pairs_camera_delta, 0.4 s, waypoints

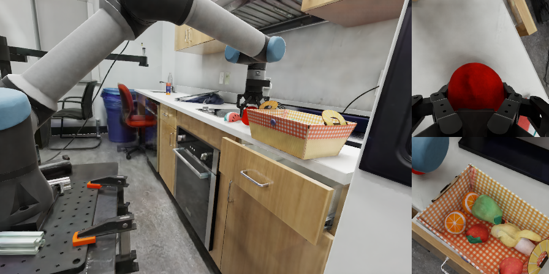R 198 -93 893, -8 96 26, -99 -9 4, 66. Camera 175, 7 -96 -26

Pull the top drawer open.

position x=+0 y=-1 z=+0 rotation rx=+0.0 ry=-0.2 rz=+0.0 grip=+19
